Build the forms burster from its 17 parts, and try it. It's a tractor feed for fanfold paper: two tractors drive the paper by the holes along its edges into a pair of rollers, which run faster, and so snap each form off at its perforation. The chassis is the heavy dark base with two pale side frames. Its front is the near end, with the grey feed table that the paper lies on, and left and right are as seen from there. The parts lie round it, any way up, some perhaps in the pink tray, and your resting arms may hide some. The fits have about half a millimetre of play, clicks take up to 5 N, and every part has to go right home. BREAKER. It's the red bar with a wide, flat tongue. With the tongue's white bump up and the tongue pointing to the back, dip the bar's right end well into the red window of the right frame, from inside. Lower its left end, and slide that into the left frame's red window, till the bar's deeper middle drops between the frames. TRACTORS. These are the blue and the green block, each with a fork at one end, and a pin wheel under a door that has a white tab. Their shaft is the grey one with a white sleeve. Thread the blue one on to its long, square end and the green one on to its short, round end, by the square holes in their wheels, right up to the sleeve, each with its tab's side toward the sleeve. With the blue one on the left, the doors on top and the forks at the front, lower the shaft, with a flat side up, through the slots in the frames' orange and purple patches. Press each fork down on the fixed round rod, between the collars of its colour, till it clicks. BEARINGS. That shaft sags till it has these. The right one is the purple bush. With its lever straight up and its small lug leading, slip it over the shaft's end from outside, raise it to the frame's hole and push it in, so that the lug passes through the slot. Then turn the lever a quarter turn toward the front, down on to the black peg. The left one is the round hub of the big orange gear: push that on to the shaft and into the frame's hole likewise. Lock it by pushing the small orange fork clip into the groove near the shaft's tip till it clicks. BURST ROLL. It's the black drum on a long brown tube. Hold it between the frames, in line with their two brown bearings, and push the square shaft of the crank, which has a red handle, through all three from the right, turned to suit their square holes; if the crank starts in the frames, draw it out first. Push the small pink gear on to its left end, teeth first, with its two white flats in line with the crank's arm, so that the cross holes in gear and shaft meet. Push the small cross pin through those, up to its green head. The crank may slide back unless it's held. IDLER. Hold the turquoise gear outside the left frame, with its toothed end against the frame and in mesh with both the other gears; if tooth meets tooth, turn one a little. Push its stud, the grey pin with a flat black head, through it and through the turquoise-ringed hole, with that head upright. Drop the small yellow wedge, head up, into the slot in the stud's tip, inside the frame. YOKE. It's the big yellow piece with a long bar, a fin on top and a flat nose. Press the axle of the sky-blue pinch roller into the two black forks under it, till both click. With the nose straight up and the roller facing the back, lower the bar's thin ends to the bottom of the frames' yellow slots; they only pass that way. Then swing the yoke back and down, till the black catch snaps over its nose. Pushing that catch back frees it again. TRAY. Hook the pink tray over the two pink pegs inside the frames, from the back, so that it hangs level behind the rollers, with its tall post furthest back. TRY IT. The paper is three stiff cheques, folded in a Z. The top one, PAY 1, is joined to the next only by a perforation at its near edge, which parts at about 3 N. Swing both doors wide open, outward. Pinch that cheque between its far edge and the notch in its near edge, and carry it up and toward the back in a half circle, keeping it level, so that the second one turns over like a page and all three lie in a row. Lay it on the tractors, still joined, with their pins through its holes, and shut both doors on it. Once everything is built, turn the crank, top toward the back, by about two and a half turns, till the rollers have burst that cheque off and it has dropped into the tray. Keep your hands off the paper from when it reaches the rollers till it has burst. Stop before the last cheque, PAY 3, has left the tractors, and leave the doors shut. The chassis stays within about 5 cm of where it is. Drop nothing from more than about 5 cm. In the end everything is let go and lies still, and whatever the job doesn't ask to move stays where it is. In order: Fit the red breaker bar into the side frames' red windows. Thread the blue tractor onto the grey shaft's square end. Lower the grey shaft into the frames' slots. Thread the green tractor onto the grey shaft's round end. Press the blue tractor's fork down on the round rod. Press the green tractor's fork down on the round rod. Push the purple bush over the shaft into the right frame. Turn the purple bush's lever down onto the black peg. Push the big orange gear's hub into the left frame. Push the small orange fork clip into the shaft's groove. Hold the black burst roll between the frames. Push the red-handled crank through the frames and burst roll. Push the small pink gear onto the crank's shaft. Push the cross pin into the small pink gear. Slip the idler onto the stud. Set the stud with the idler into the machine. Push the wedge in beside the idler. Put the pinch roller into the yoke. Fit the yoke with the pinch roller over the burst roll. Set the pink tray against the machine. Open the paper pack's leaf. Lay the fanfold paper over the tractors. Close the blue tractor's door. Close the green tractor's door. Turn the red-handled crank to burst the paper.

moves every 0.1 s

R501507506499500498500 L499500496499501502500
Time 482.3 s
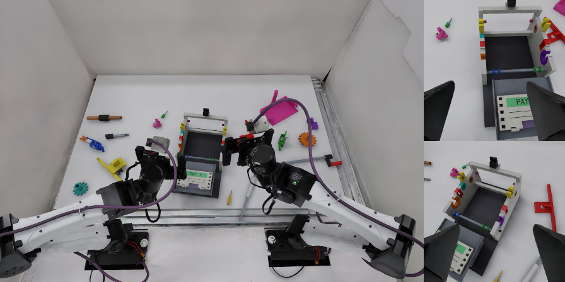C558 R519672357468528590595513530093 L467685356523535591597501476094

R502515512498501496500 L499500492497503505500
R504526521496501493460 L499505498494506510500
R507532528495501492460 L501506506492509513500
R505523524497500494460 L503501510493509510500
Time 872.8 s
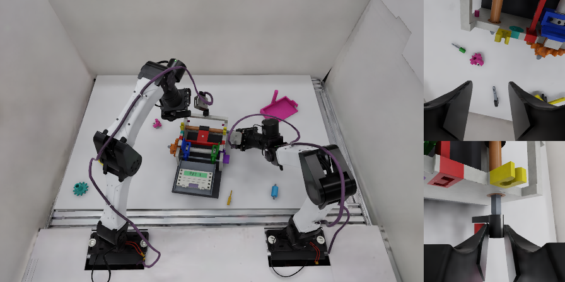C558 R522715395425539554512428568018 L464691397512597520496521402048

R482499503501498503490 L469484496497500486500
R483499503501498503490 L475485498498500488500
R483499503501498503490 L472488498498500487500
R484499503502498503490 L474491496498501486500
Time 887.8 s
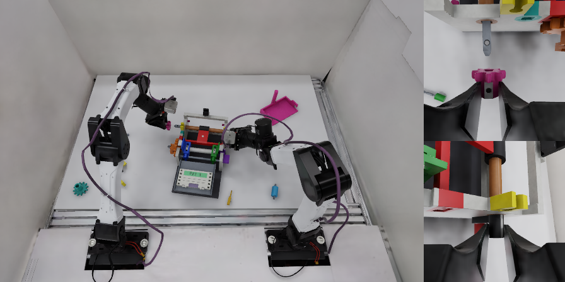C558 R516715396424537553513428568017 L455719403557581490480502402022

L509497501
L508497501
L509499500
L511500499499500498490
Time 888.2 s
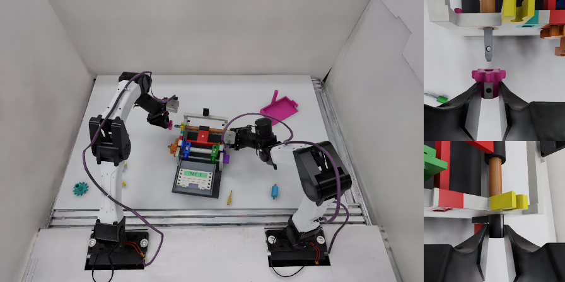C558 R516715396424537553513428568017 L457718403557581490480503402022

L510500500
L507500500
L505500501
L504500502
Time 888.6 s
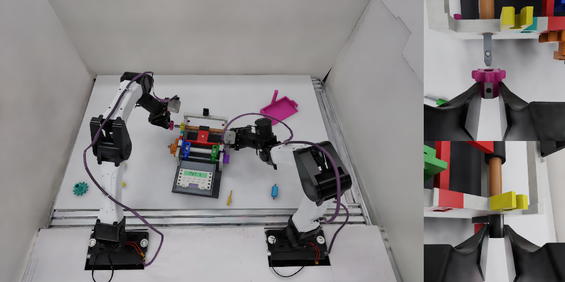C558 R516715396424537553513428568017 L458718403557581490479502402022

L504500501
L504500501
L504501501
L503501500
L502501500
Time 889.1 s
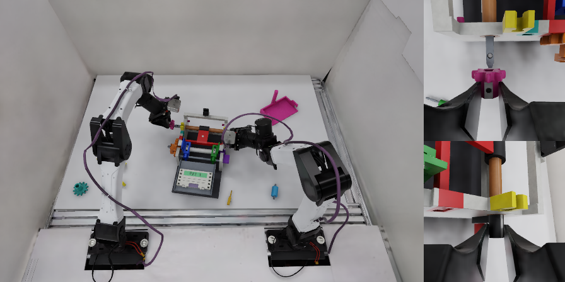C558 R516715396424537553513428568017 L459718403559580490480503402022

hold
L501502499
L500502499
L500502499
L499502499
L499502499
L499502500
L499502499
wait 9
L500503499
L500503498
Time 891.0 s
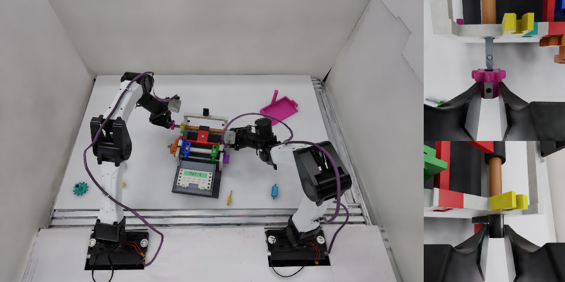C558 R516715396424537553513428568017 L459718403559580490480503402023

L500503498
L500502499500500501490
hold
L500497502
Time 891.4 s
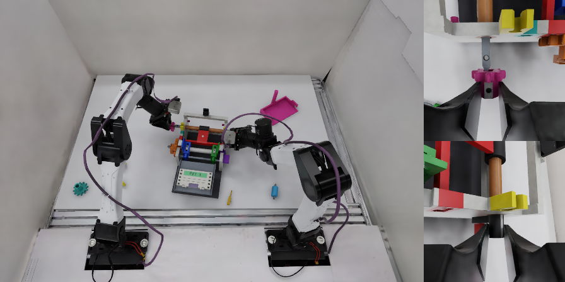C558 R516715396424537553513428568017 L459720402559580489480501402023

L500497501
L500497501
L501497501
L502497501
L503497500
L503497500
L504497500499500501490
L505497500497500501490
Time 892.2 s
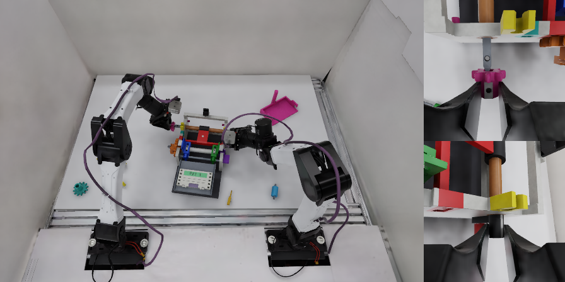C558 R516715396424537553513428568017 L459720402559580489480501402023

L506497500495500501490
L506499499493500502490
L506503496495500500490
L507503496500500499490
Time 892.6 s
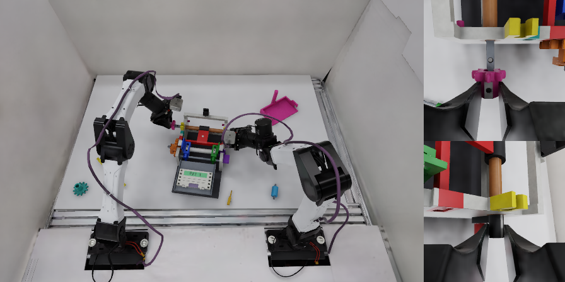C558 R516715396424537553513428568017 L460719403558581487480498402022

L508503496505500499490
L509499498508500498490
L510499499504501499490
L510499500500501500490
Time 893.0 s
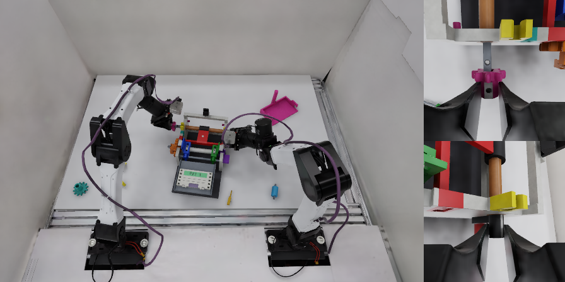C558 R516715396424537553513428568017 L461719402558581492481504402023

L510499500
L508500499
L506501499
L504501499
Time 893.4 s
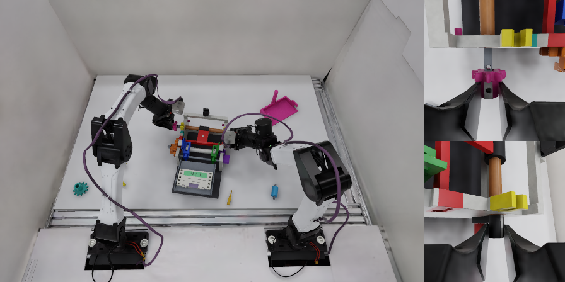C558 R516715396424537553513428568017 L462719402558581491480504402023

L504501499
L504501499
L503501499
hold
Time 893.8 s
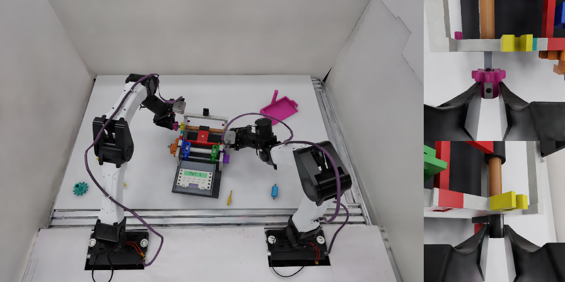C558 R516715396424537553513428568017 L463719402558581490480503402023

hold
hold
hold
L502501499
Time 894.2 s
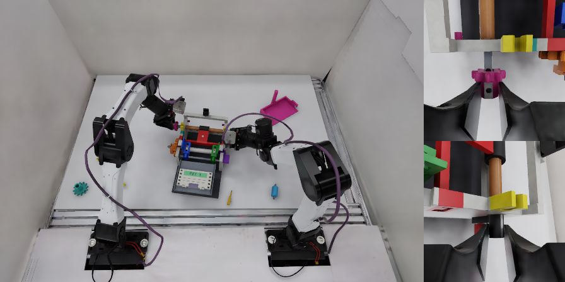C558 R516715396423537553513428568017 L463719402558581490480502402023

L505501499
L507501499
L509501499
L511501498
L512501498
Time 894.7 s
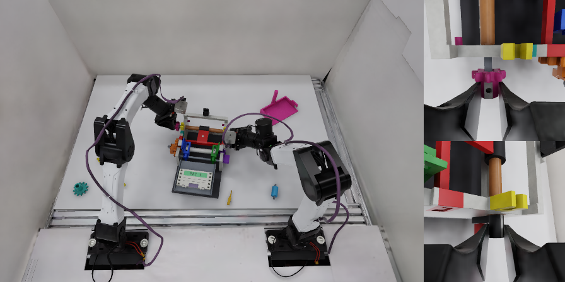C558 R516715396423537553513428569017 L465719402558581490480502402023

L512501499
L512501499
L511501499
L511501499
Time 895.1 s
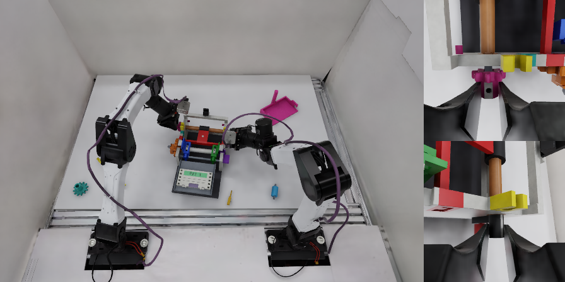C558 R516715396423537553513428568017 L467719401558581490480501402023

L510501499
L509501499
L509501499
L509501499
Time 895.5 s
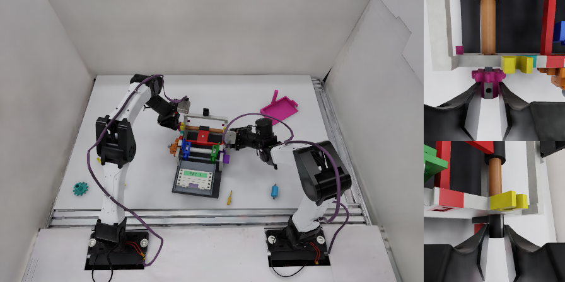C558 R516715396423536553513428568017 L467719401558581490481501402023

L509501499
L509501499
L508500499
L507501499
L504500499
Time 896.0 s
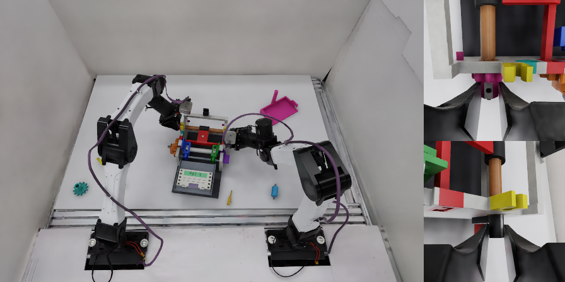C558 R516715396423536553513428568017 L468719401557581490480501402023

L502500499
L502500499
L501501499
L500502499500500500490
L500502499500500500515
L500502499500500500515
L500502499500500500514
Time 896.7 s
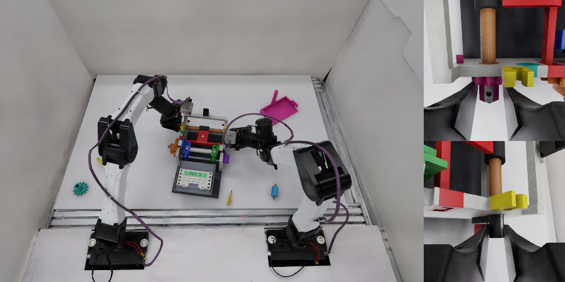C558 R516715396423536553513428568017 L469720401557581490480502402035

L497500500
L497499500
L498498500
L498498500
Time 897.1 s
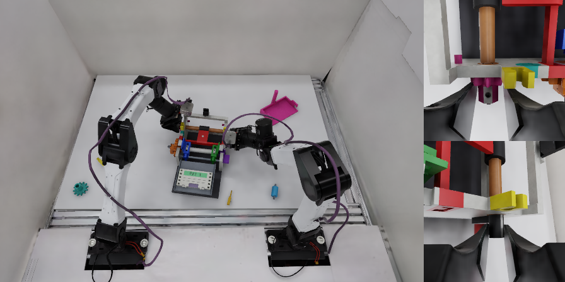C558 R516715396423536553513428568017 L469721401557581489480501402036

L498497501
L498496501
L494490501
L489485502
L485480502
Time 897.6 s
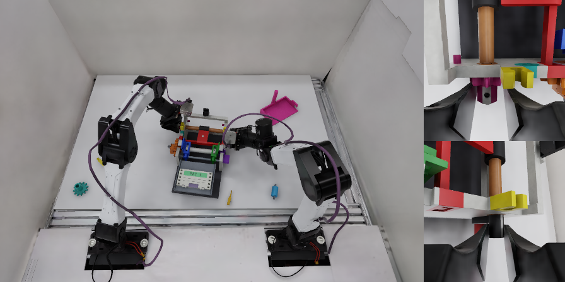C558 R516715396423536553513428568017 L469720401557581489480501402036

L481475504
L474478506501498501500
L465485507500495503500
L462501512500488505500
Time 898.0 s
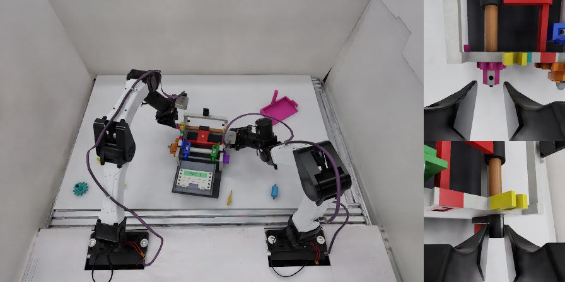C558 R516715396423536553513428568017 L466713402559580491481503402036

L464511518500482506500
L468516523502477507500
L470513529505474508500
L470508533509471508500
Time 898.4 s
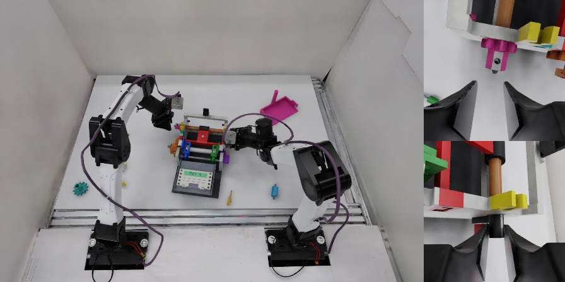C558 R516715396423536553513428568017 L460720404558581496497497400036

L469504537510470507500
L467502537511468506500
L467502539511468505500
L468503536511468503500
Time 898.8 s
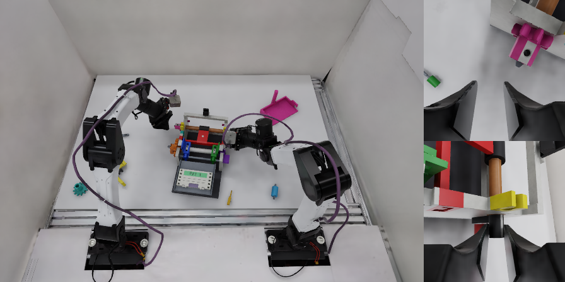C558 R516715396423536553513428568017 L455725409555582513525499403036

L469500536512468502500
L469497535512467501500
L469494535513467500500
L469491535514467498500
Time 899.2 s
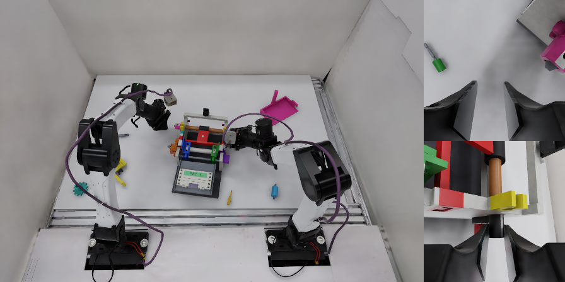C558 R516715396423536553513428568017 L452728413552581527546500411036

L469490533514467497500
L470488533515467496500
L470486533515468495500
L474483531514475497500
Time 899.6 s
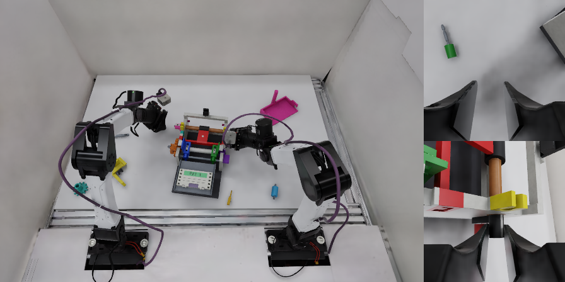C558 R516715396423536553513428568017 L448731416548576544568499426036

L477483531513479498500
L479484531513482500500
L481488529511483500500
L481490527510484500500
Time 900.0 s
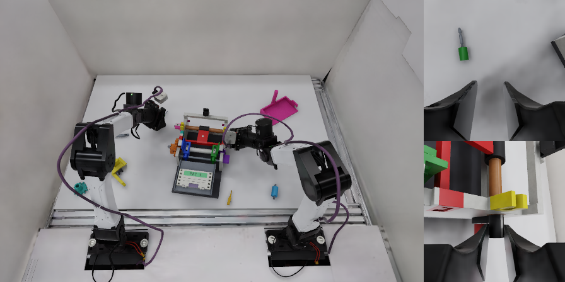C558 R516715396423536553513428568017 L447730419546572551575499434036

L482491526510485501500
L482493522509487502500
L482494519507489503500
L481494518506490504500
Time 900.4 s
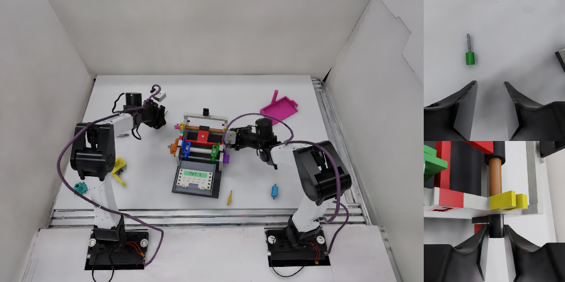C558 R516715396423536553513428568017 L447729422545569557579499439036

L481494517506491504500
L481494516506492504500
L481494516506492504500
L484495514505493504500
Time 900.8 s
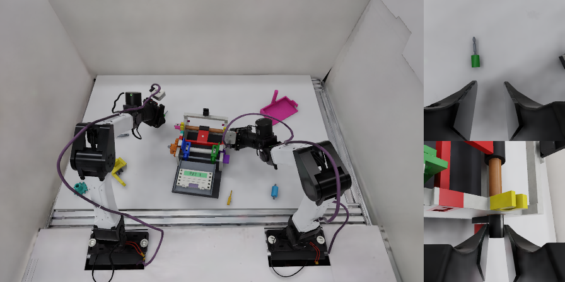C558 R516715396423536553513428568017 L446729424543568559580501440036

L487497510504495504500
L490498507502497503500
L495499504
L499500502
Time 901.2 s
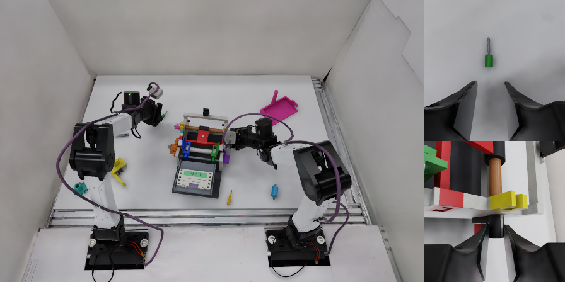C558 R516715396423536553513428568017 L442728426538568563583505445036

hold
L502499501
L502499501
L502499501
hold
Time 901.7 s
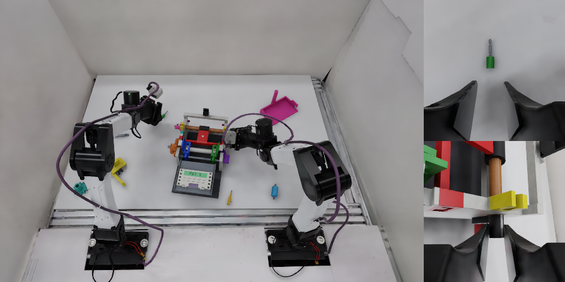C558 R516715396423536553513428568017 L442727427538567564583505445036

L502502499
L501503498
L501504498
L501503498
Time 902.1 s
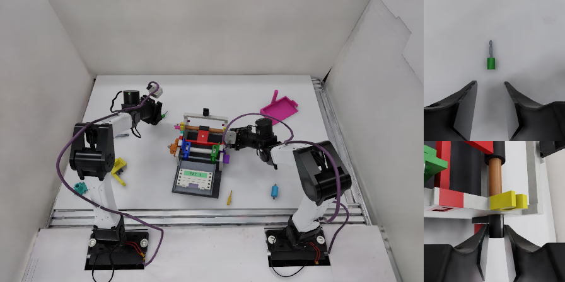C558 R516715396423536553513428568017 L442727427538567564583506445036

L501503498
L501503498
L501503498
L501502499
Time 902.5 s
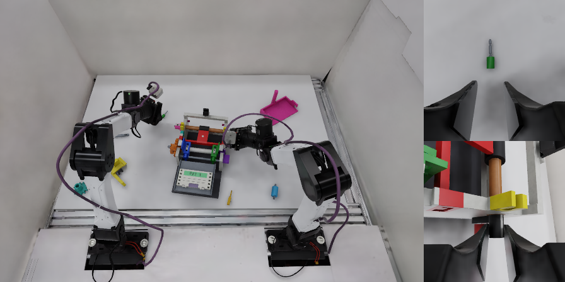C558 R516715396423536553513428568017 L442727427538567563583506444036

L501502499
L503506504
L505509508
L506511512
